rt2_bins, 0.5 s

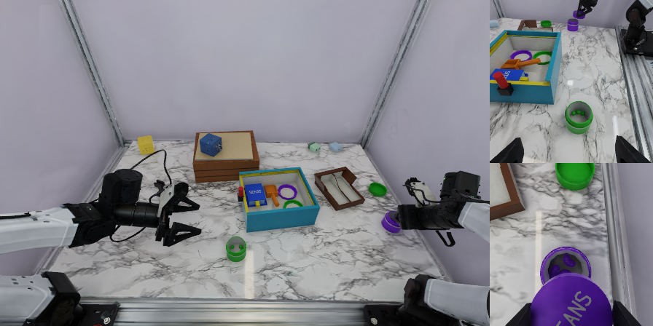R 250 -497 86, 57 -9 -82, -5 -100 7, 61. L 185 120 161, 17 -92 -35, -98 -19 3, 77. Camera -180 1 658, 76 -1 -64, 0 -100 1

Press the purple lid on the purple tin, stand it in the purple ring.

0 127 127 122 128 129 127 122 128 128 128 128 128 128 47
